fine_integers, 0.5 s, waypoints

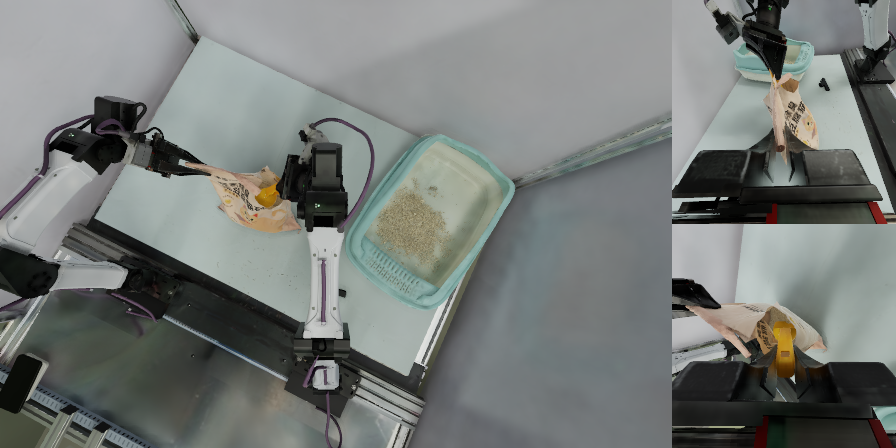R 414 10 224, 15 73 -67, 43 -66 -62, 21. L 362 188 254, 19 -97 -12, -98 -17 -13, 11. Camera 313 -176 907, 11 4 -99, 44 -90 1
41385,962,22418,-22927,-4482,-4049,2128,36204,18774,25361,13862,-13111,13714,1141

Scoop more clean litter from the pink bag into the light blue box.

40542,1143,22363,-23532,-4599,-4412,0,36196,18757,25374,13839,-13130,13718,0
